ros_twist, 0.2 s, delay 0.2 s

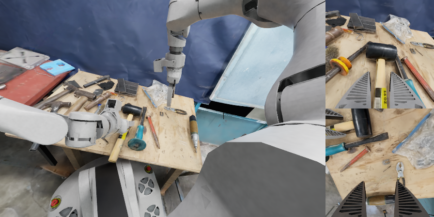R 317 -358 143, -20 -11 -97, 76 -64 -9, 82. L 305 -127 32, 52 -49 -70, -51 -83 20, 55. Base. Head -27 47. Camera -115 -3 578, 59 -44 -68, -40 -89 23

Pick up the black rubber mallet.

right_twist: {linear: {x: -0.015, y: 0.045, z: 0.030}, angular: {x: -0.09, y: 0.11, z: -0.09}}
right_gripper: {position: 0.084}
left_twist: {linear: {x: 0.006, y: -0.010, z: 0.013}, angular: {x: -0.02, y: -0.02, z: -0.01}}
left_gripper: {position: 0.054}
cmd_vel: {linear: {x: 0.000, y: 0.000}, angular: {z: 0.00}}
head: {pan: 0.00, tilt: 0.00}
